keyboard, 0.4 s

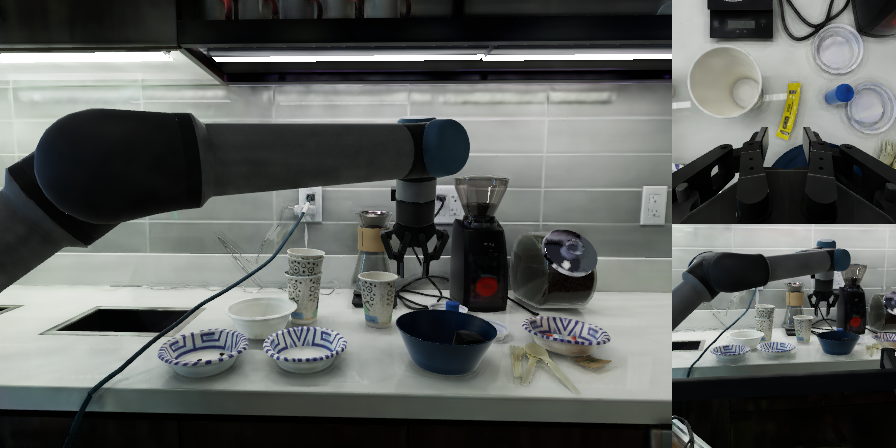R 159 173 769, 4 96 26, 99 -1 -12, 36. Camera 319, 0 10 99, 100 0 0

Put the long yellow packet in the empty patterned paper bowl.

> d3 f1 s3 e1 x1
